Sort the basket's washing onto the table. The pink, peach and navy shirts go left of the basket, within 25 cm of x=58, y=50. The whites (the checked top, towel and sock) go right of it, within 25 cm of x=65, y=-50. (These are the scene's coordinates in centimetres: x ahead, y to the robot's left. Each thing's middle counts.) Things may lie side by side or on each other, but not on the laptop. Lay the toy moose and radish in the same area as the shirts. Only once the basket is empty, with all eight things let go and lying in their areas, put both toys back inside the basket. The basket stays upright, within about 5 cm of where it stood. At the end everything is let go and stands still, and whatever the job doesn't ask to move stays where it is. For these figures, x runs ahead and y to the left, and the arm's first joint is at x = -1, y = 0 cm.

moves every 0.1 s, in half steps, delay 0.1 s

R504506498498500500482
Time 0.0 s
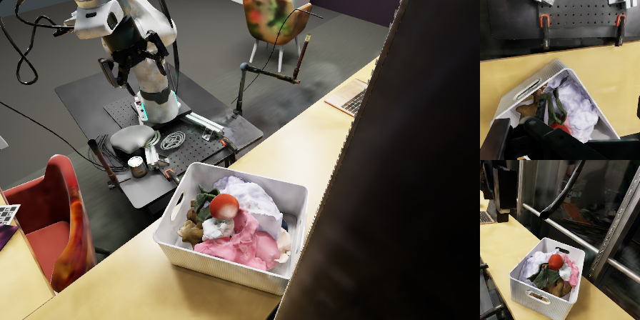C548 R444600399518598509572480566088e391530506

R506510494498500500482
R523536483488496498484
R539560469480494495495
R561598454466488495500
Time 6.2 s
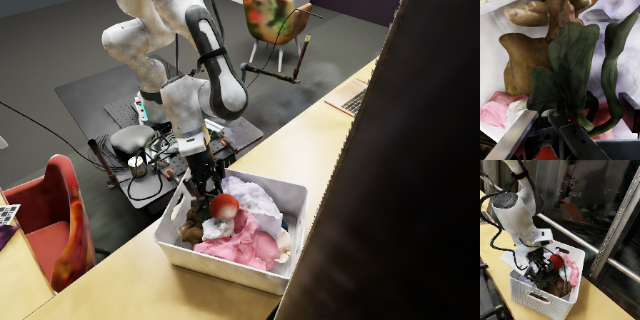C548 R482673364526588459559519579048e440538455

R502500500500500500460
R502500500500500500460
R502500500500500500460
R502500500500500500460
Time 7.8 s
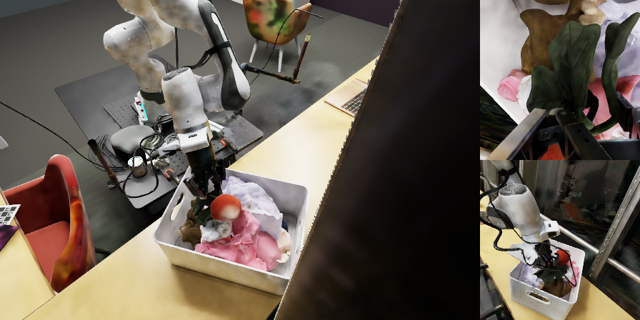C548 R483662358524587456557524578045e437534461

R491412546510502492490
R487430548510502492490
R487420546510502492490
R487440544510504492490
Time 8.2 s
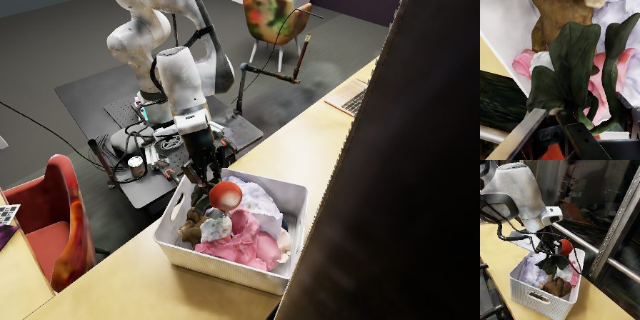C548 R483650359524586456557524579045e428530468

R489452540510504494490
R489464538510502494490
R489480532508502496490
R485490528508502498490
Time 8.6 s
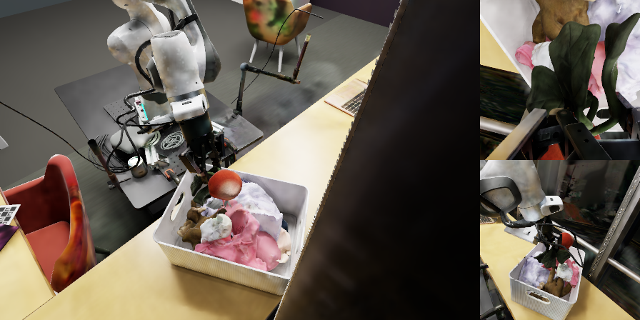C548 R484643361526586457558522579045e420528471

R485498526508502498490
R485502524508502498490
R487502524508502498490
R487502524506502498490
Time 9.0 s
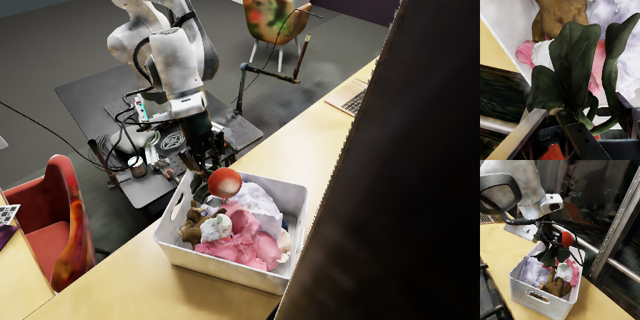C548 R483642361526587457558521579045e419527472

R487500520506502498490
R492498514
R496498510
R500498504
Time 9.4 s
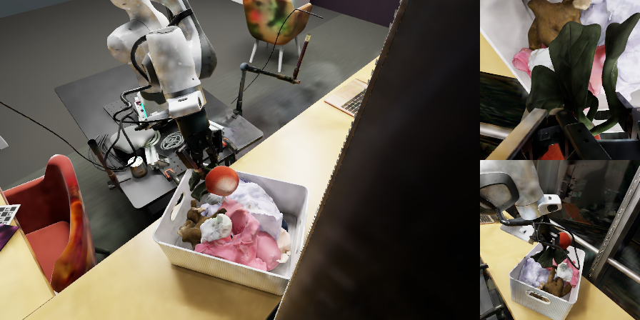C548 R482642364526588460559519579045e416527473

hold
hold
R502502496
R502502496
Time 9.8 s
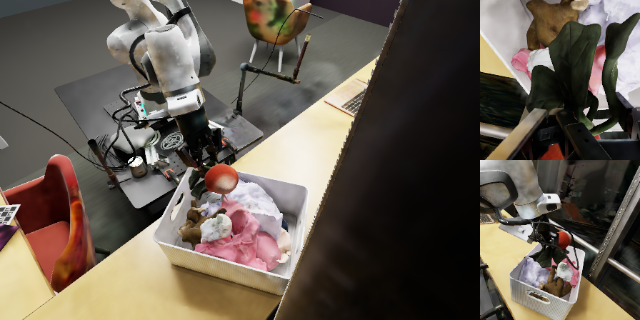C548 R482642364527588460559518579045e415527473

R502502496
R500502496
R500502496
R500502494
R500502496
R500502496
R500502496
R500502496
R500502496
R502502496
R502500496
R502498496
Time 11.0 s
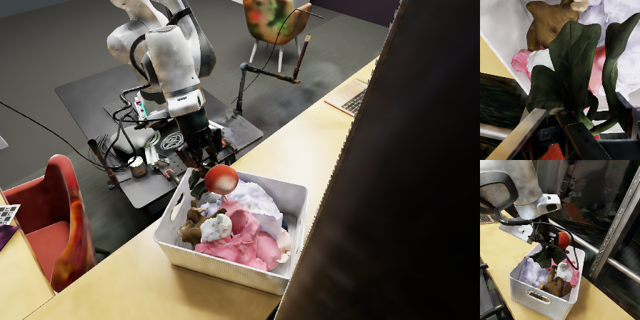C548 R482643364526588460559519579045e416527473

R502498496
hold
hold
R506500502
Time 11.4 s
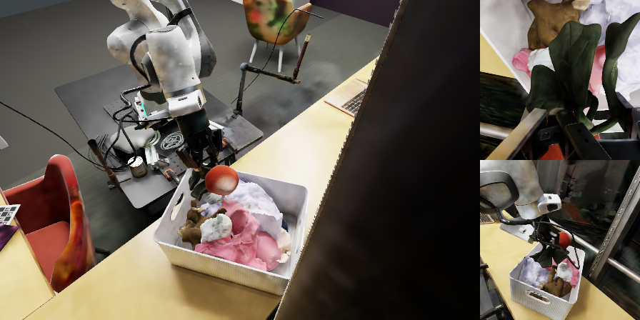C548 R482642364526588460559519579045e416527473

R512502506
R537504519504504500490
R561506530508506502490
R599512547516510504490
R624514558520514507490
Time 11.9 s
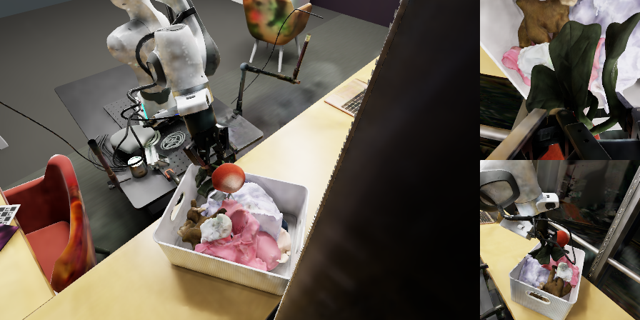C548 R490643368525589462561516578045e419527473

R646518564524518509490
R658520569526520509490
R666522569526522511490
R668524569528524511490
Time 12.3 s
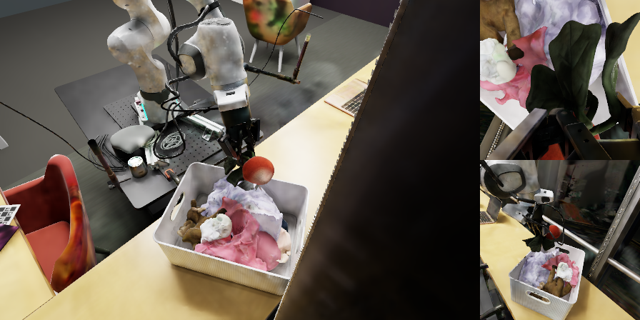C548 R511645380519594472567509574044e429529472

R672524569528526511490
R674526569528526511490
R672530567528524511490
R672536567528524511490
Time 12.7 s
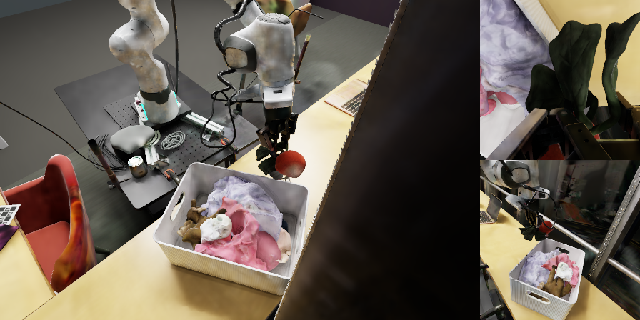C548 R535648392511598483575503566044e444534470

R662556561526522511490
R652574555522522513490
R639606548520518511490
R627628544518516511490
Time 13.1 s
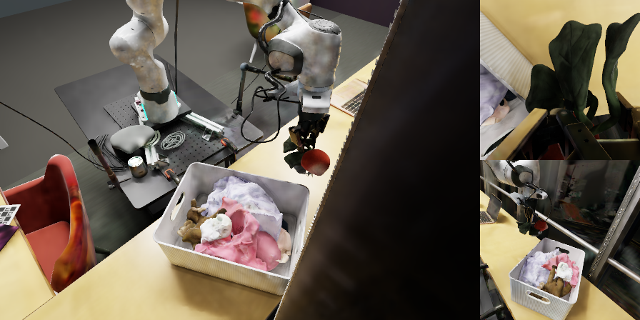C548 R556657402504600493582501558044e461545467

R617646540514512506490
R613652537510510506490
R603650533508506502490
R595646531506504500490
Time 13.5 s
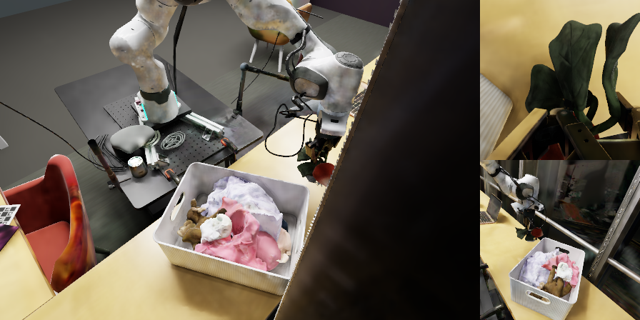C548 R568677407500600498584501554044e475560464

R575626522
R562608514
R548574505
R538548501
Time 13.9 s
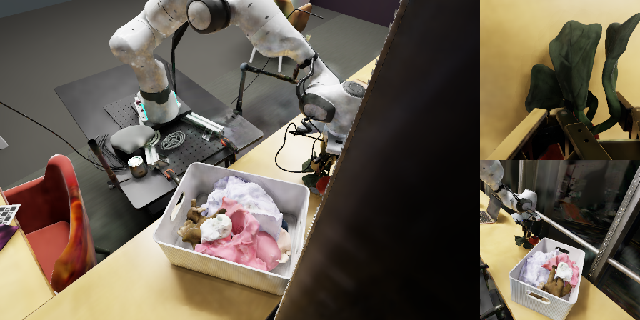C548 R575699411497600500585502553044e484576462

R532522499
R528506501
R522502503
R518504503
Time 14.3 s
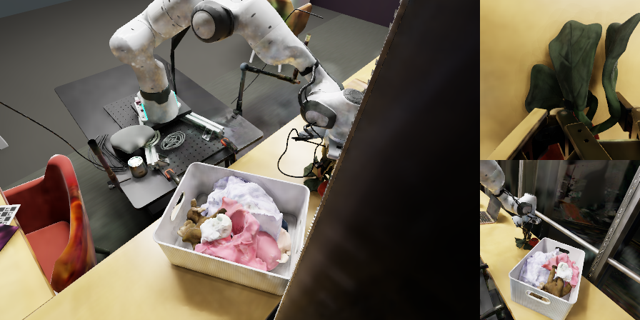C548 R577702411498600500585502553044e485581461

R516504502
R514504502
R508504500
R504504500
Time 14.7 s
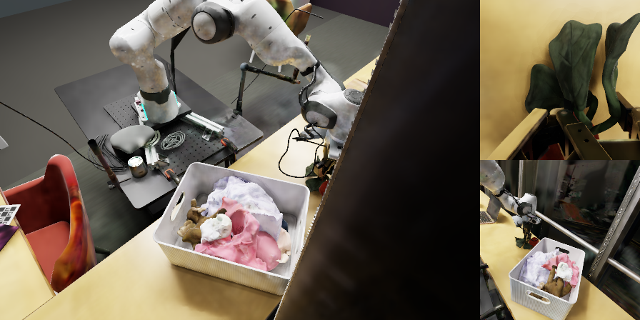C548 R579702411500600501586500552044e486582461

hold
hold
hold
hold
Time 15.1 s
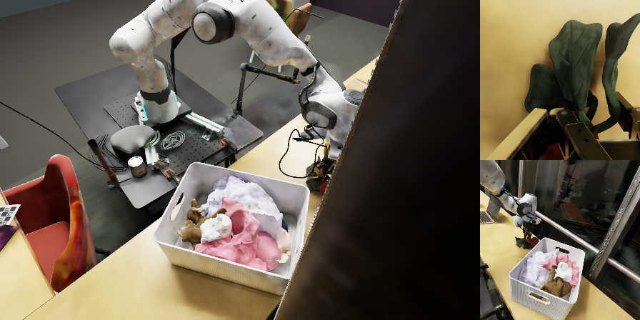C548 R580702411500600501586499552044e486582461

hold
R498500500498498502516
R498498500498498502516
R498498500498498502516
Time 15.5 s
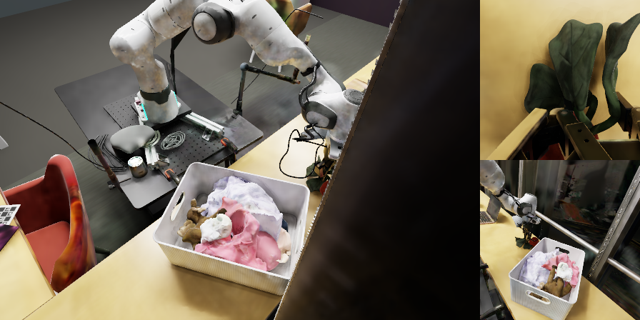C548 R580702411500600500585500552050e486582462

R498494500500500502510
R498482498
R500470496
R500442496
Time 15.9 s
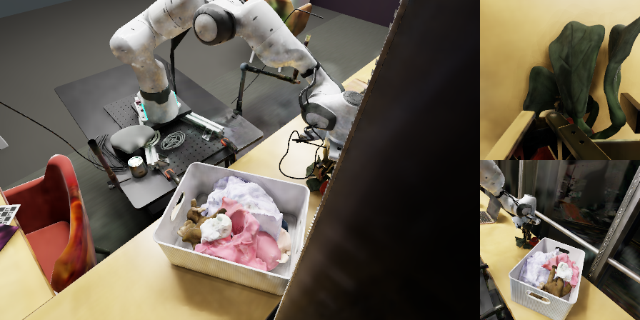C548 R580704411500600500585500553060e486583462

R498416500
R488380498
R476352499502498504500
R450340486502492504500
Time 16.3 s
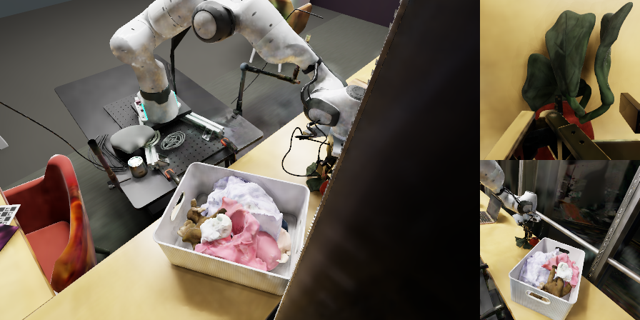C548 R582695409502600499585499553060e485579462

R425340476502486506500
R389354457502476506500
R364364444500468508500
R342378431500460508500
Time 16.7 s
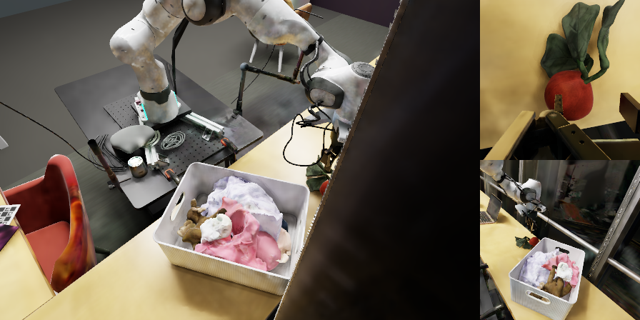C548 R577675402503600498580499561060e478567462

R330386429500456508500
R324402429498450508500
R322416429498446508500
R322432429496444508500
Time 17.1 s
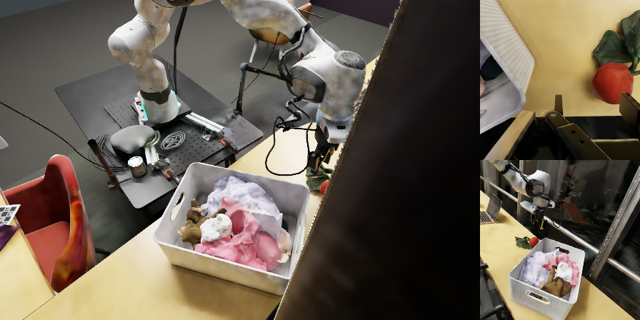C548 R557663386502600496564502577060e468555458

R324444427496442506500
R326452425494442506500
R328456423494440506500
R330456423494440506500
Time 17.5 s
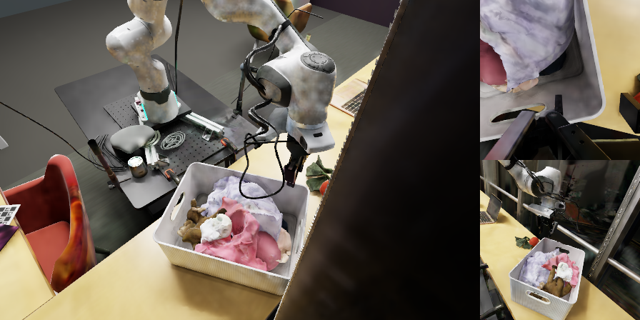C548 R534658370501600494540505591060e457548455

R334456423494440506500
R336454423494440506500
R338454423494442506500
R344454425494448506500
